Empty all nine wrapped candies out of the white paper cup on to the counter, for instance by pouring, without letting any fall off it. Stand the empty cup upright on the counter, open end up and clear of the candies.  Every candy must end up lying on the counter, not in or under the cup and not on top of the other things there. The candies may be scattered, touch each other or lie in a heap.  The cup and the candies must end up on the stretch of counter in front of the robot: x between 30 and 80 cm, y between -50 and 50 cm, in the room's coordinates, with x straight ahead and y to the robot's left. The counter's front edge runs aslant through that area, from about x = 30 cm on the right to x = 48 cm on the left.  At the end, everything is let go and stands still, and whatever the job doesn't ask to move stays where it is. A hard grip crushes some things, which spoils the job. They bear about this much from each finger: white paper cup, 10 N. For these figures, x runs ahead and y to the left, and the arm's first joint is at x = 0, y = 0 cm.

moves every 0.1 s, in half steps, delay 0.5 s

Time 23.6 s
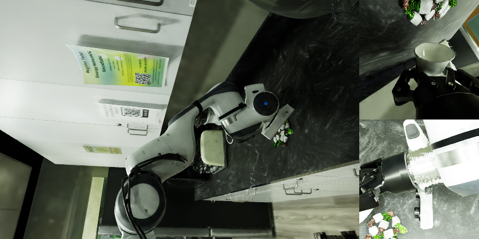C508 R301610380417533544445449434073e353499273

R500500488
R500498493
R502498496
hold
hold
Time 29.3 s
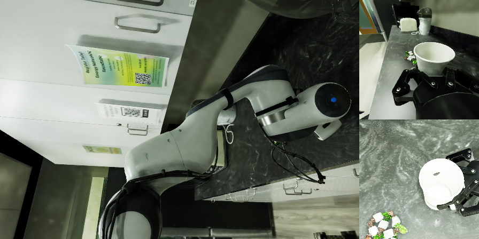C508 R345620354416535543545499589073e372496267

R510518505
R509512506
R507508507
R507504507
R507502507
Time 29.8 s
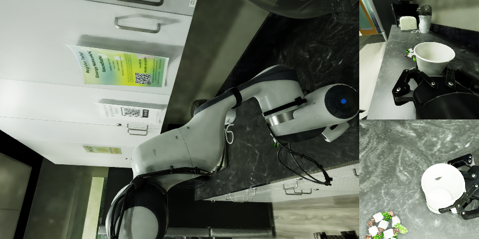C508 R346624353417535543546501589073e374499268

R506502506
R502502503
hold
hold
R498502501500500500516
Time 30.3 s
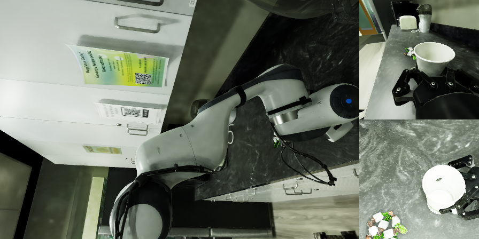C508 R346626353416535543546501589073e374500269

R498502501500500500516
R501500497500500500514
R504498495500500500505
R527482483
R549468469
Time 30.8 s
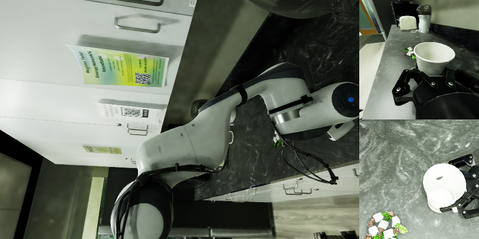C508 R347626353416534543546500589074e374501270

R558462464
R566438459494500490500
R567418453489500479500
R559392454480500468500
R549376458476502461500
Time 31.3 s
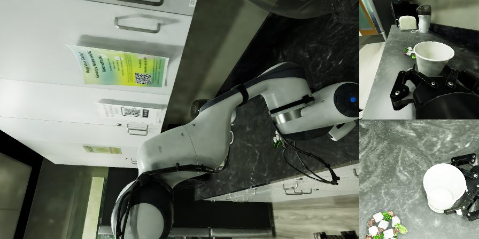C508 R348626353416534543546500589088e375500269

R530364465472504456500
R514362470473504453500
R500400474478504464500
R496438474486506478500
R499478475490506487500
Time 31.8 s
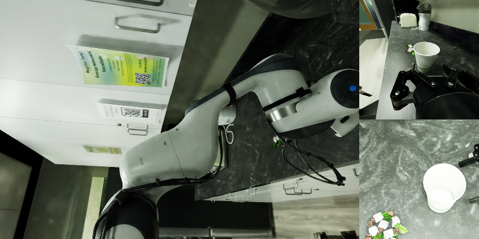C508 R362617348419542541544499590088e374494262

R505504474491506494500
R508512479492506495500
R507508484492506495500
R504500491495504496500
R500494496
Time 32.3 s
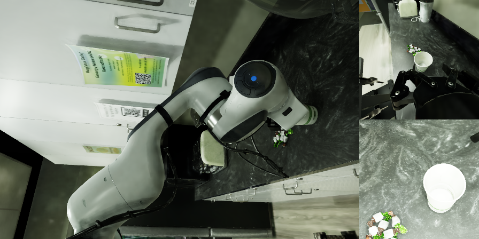C508 R364597347429561535543498590088e365479246

R497490499
R497490499
R497494499
hold
hold
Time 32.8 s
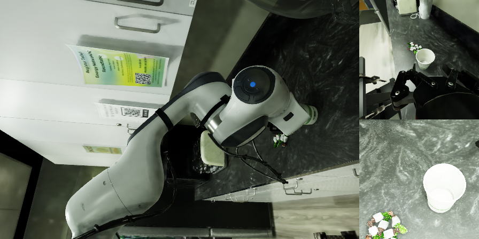C508 R365599345431564535545501589088e364478245

hold
hold
hold
hold
hold
